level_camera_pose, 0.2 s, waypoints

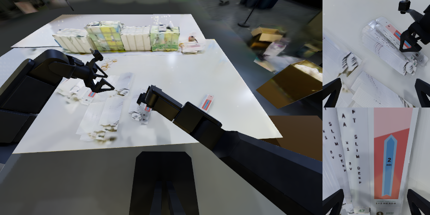R -99 511 306, -37 93 6, 90 38 -22, 83. L -262 321 334, 47 82 33, 57 0 -82, 99. Base. Camera 555, 0 86 50, 100 0 0
R475628326463593506590538478083 L435580333547582533557500418099 B500500500

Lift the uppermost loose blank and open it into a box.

hold
